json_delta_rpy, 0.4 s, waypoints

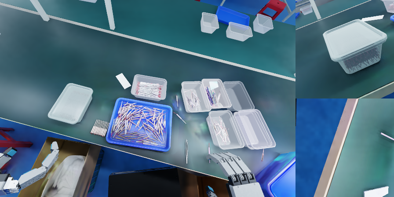R 215 -278 39, 14 4 -99, -84 53 -9, 96, tips -102 -48 145, -135 -162 144, -106 -178 141, -78 -195 139. L 391 472 107, 94 -1 -35, -1 -100 1, 107, tips -104 45 145, -136 173 142, -106 187 141, -75 199 139. Camera 348 62 631, 41 -12 -90, -9 -99 10

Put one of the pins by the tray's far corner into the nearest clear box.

{"right": {"position": {"x": 10.8, "y": 36.5, "z": -12.5}, "rotation": {"roll": 1.0, "pitch": 3.1, "yaw": 1.8}, "grip": 0.83, "thumb": {"thumb_x": -0.3, "thumb_y": 4.3, "thumb_z": 1.5}, "index": {"index_x": -11.3, "index_y": -15.2, "index_z": -4.1}, "middle": {"middle_x": -10.8, "middle_y": -15.8, "middle_z": -3.7}, "ring": {"ring_x": -10.3, "ring_y": -16.2, "ring_z": -3.5}}, "left": {"position": {"x": 0.2, "y": -0.9, "z": -0.5}, "grip": 0.75, "thumb": {"thumb_x": 1.2, "thumb_y": 0.9, "thumb_z": -0.3}, "index": {"index_x": 0.7, "index_y": -1.1, "index_z": 0.3}, "middle": {"middle_x": 0.2, "middle_y": -0.4, "middle_z": 0.1}, "ring": {"ring_x": 0.1, "ring_y": -0.3, "ring_z": 0.0}}}
